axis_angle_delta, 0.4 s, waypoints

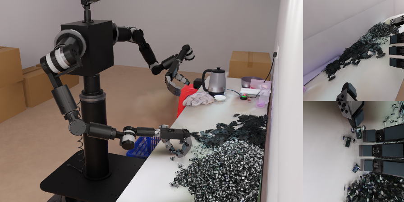R 527 -146 29, -2 -11 -99, -97 25 -1, 15, tips -108 -71 126, -95 -94 119, -68 -107 121, -46 -126 115. L 421 437 234, 94 0 -35, 1 -100 3, 114, tips -112 41 144, -161 175 130, -136 197 130, -109 215 121. Camera 932 -1682 907, -32 88 -34, 94 34 0

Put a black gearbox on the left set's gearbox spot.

right position: -6.1 8.6 -0.1; rotation: 0.30 0.79 0.54 0.3; gripper: 1.5; thumb: 0.1 0.1 0.1; middle: 0.0 0.0 0.0; ring: 0.0 0.0 0.0
left position: 0.0 0.0 0.0; index: 0.0 0.0 0.0; middle: 0.1 -0.1 0.0; ring: 0.0 -0.1 0.0
